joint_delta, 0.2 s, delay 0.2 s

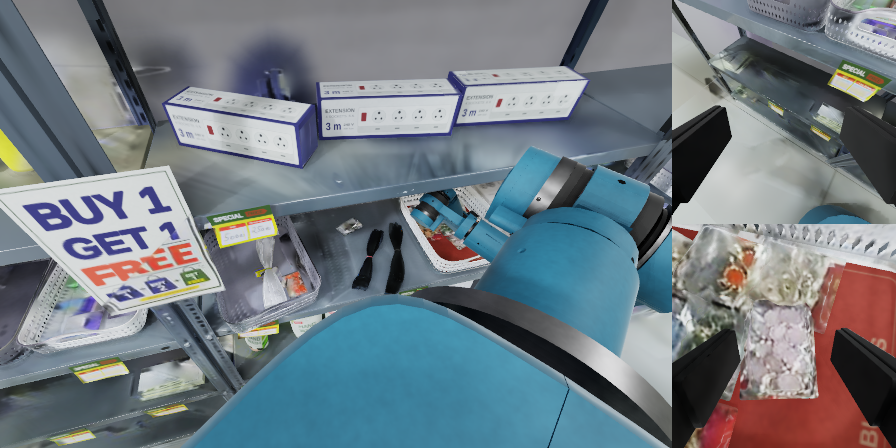R joints 93 -65 93 96 -8 -108 -79, 181 -799 41, -17 -53 -83, -94 33 -2, 60. L joints -98 -63 166 -123 36 87 -76, 487 300 117, 78 0 -62, 0 -100 0, 72. Torso joints 414. Base. Head -49 46. Camera 40 -44 772, 46 -52 -72, -75 -66 0

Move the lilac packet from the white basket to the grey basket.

R499499500497500506500501 B500500500 E501500
